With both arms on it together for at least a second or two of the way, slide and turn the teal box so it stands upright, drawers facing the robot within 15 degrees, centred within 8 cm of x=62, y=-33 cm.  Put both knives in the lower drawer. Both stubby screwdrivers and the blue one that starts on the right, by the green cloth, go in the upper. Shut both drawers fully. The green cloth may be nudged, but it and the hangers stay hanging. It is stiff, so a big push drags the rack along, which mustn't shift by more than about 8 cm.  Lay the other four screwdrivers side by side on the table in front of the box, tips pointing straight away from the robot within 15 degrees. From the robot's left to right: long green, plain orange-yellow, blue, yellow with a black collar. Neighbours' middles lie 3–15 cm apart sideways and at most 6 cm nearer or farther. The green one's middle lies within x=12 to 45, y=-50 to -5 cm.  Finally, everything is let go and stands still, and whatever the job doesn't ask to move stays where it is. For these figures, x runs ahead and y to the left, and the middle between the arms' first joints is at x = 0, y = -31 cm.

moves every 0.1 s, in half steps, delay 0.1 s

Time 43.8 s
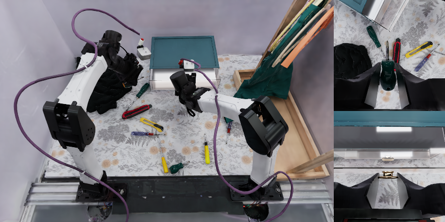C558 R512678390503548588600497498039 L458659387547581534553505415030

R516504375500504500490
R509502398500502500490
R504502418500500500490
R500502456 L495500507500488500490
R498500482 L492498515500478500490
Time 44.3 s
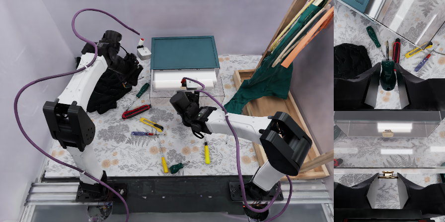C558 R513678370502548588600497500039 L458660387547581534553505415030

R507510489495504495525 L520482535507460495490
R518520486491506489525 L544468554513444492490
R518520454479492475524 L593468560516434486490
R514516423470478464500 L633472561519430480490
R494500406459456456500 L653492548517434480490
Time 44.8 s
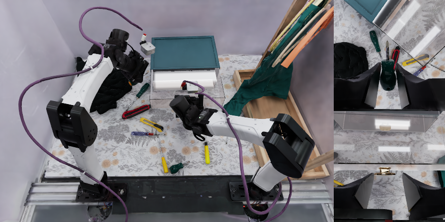C558 R515680365504553585599489502063 L469658392542578545570503429030

R474488402452438453500 L654508538515440480490
R469498409444424447500 L614504527512450483490
R477518410439416442500 L576498518510460487490
R488534406439408440500 L530486520509468491490
R490540404439402442500 L503478525511474493490
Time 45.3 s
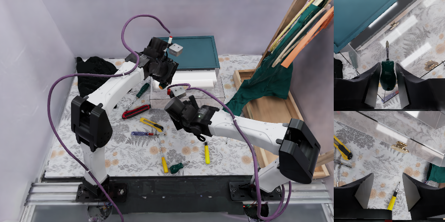C558 R511676350490573568585471544063 L494663391539575553582498442030

R486540401444394449500 L495476526511480495490
R482538403445390455500 L493478523510484497490
R484536401448386465500 L493480519510486499490
R484532401451382474500 L495480520510488499490
R487532398454380482500 L496480518510490499490
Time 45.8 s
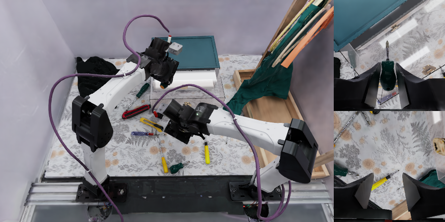C558 R510680336479591535536474590063 L493663393536574556585499447030

R492532392455378490500 L496482514508492499490
R490528392458378501500 L499484510506496499490
R492526390461380509500 L499488504
R495524399464392516500 L502488502
R496522405467402518500 L502490500
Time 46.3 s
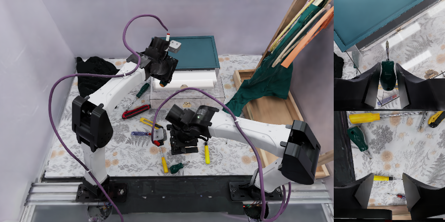C558 R508684321468595500472491595063 L493662395534573560587500450030

R500520423472426515500 L502490500
R501518442476446511500 L502490498
R501514458481466506500 L502492498
R502512466484478502500 L500496498
R502510470484486500500 L500496498
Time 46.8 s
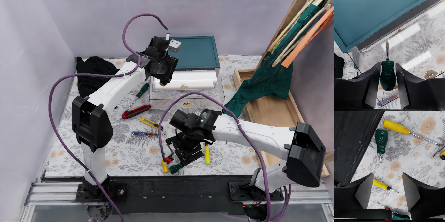C558 R508686315465592484444493583063 L493661395534572560587500450030

R504510472484492498500 L500496498
R505510474484494498500 L500496498
R505510474484496498500
R505510476486496496500
R504508482488498496500
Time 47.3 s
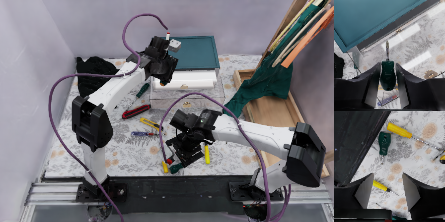C558 R508686312464591479442496581063 L493661395534572560587500450030

R503508490492498497500
R501508496
R500506500
R500504502
hold
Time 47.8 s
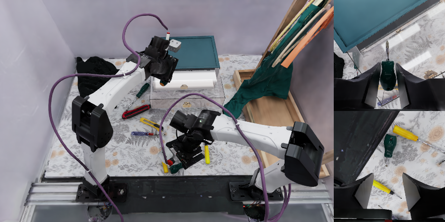C558 R508687311466591475441500581063 L493661395534572560587500450030

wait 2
R474518515507512507495 L498528488489498507490
R448536526512526514495 L495556479476496513490
R450566514511526511490 L505588489472496517490
R460584501507524505493 L518620500470496516490
R468576496506516501495 L515654494469498518490
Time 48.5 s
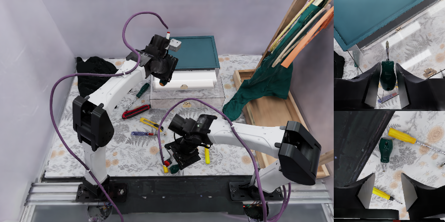C558 R505695310463590478446499584053 L494663396533575557587500450029

R470560498506514501500 L505668478469496518490
R469540506508510503500 L495632473476496515490
R473530507507510505500 L495596479485496510490
R479522507505508505500 L501564494491496505516
R483518508505508505500 L502552498494496503516
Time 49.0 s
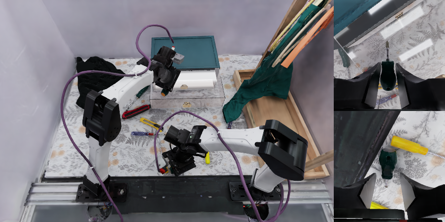C558 R503705307465591478448500585053 L494679393528583548586500450030

R483514508506506503500 L501502496502498498515
R483514508506506503500 L497458490511498495500
R487516506506506503500 L477426457508514503500
R491514509506506503500 L457398426506528513500
R499518506504506499460 L435390397498552528500
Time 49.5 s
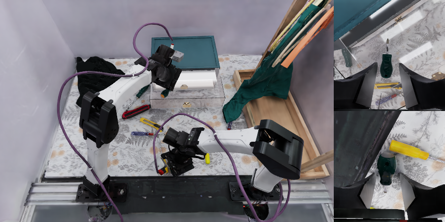C558 R501707307463590479448499586053 L492668391531579553585502447044

R508520503503506494460 L415406374488572543500
R521508495500506488460 L406452369479586554500
R534496490496506481473 L400492366474596559500
R544466487495508477473 L397540372472596559500
R552434486495508475473 L402566383473596555500
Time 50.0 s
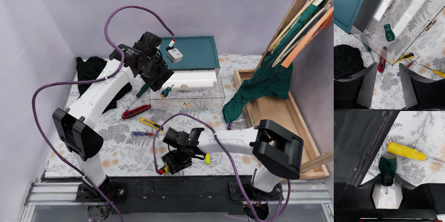C558 R502707307465591478448501586028 L479649373533585540551520416044

R539382511502520482490 L414608396474588545500
R517334540513530496490 L427636412477580535500
R516320583520550503490 L433666413472566529505
R536332609522566501490 L440676420469554522505
R562358633520580501490 L453652429469540518500
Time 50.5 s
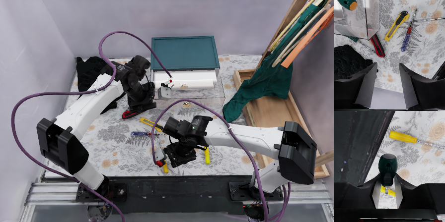C558 R505683313465592486462500592028 L463671354523596514506513401048

R567372642518584500490 L461628439470528516500
R559386655519582507490 L477580461481516510500
R549394668521582513490 L485552474485510506500
R543416687522580519490 L490534481488504502500
R541438701522580521490 L491530479488502502500
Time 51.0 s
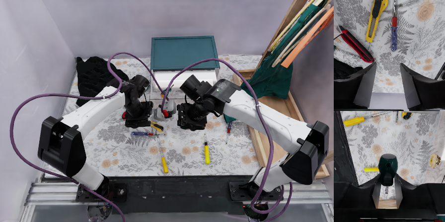C558 R515663342459591513509491599028 L459683349519598506494507400049

R541460703517576524490 L489530476485502504500
R540464705519574527490 L487532474483502504500
R541466699519568529490 L489526476485500504500
R540466691520562531490 L492522481488500502500
R537470652519548525490 L496516485490500503500
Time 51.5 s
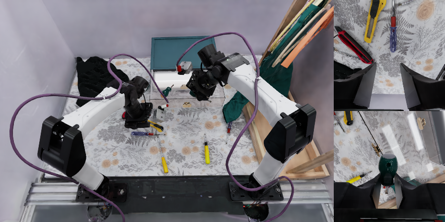C558 R526663375462587532551491586028 L458685348519598503494504400049

R533472617516538518490 L497512490492500503500
R517468575515524512490 L499506492
R502462551515516510490 L499502494
R495460536517510508490 L499498496
R496462532517510508490 L500498498
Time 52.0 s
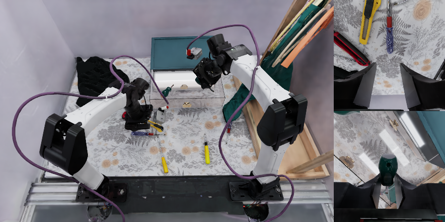C558 R531665386463585537562493578028 L458687347518598500494501400049

R496462532517508508490 L500496500
R496462532517508508490
R498464528515508506490
R501468522511506505490 L502496502
R504476515508504503490 L502496502
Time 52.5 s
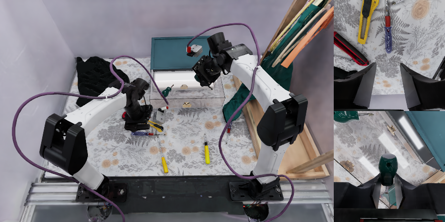C558 R529662389461582542564492576028 L458687346518598499494500400049

R507486507 L502498502
R506496501 L501498504
R504500497 L501498504
R502500496 L501498504
R502500496 L501498504
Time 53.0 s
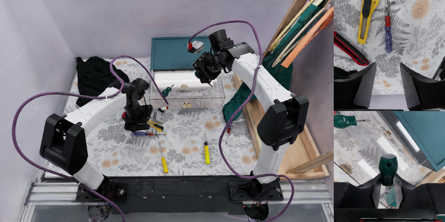C558 R530660391461581544565490575028 L458687346518598499494500400049

R501500496 L501498504
R501500496 L501498504
R501500496 L502498502
R501500496 L501498504
R501500496 L501498504
R501500496 L499498504
R501500496
R501500496
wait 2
R501504496
R501504496
R508520499490528497490 L516522520509498495500
R516538502480556497490 L527544538515498492500
R511566507472574496490 L529576526509498495500
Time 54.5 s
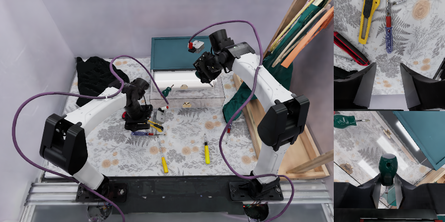C558 R531660390465582546571491570028 L459687348519598502494504400049

R505590511466582496490 L522606505500500500500
R487610521470568496490 L514608486492500503500
R477620525474556497490 L508592481491500505500
R482610516482538496490 L508566487
R489596511490524497490 L507550491
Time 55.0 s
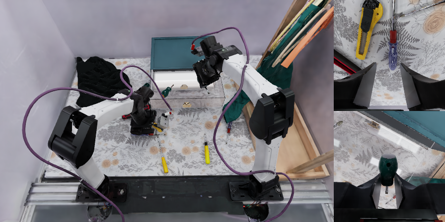C558 R531675392484590541591498540028 L461703349519598501494502400049

R493572507494514497490 L504540488
R496564499494508497490 L502536488
R494546503496506498516 L500534486
R493540505496504498516 L498536484496500503500
R494496503506504501515 L496536481493500505500
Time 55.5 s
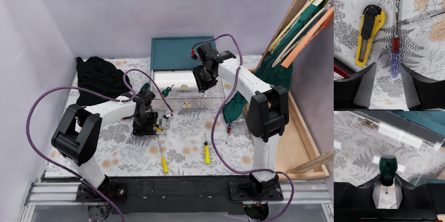C558 R531681392486590540593499536041 L463706349520598502495503400049

R496454501515502506500 L495536479493500505500
R504404501527512509500 L491532477491500505460
R512358502537522511500 L489528472491500507460
R532362468537538509500 L484510464487500508461
R553394432530550506500 L479494457483500510482
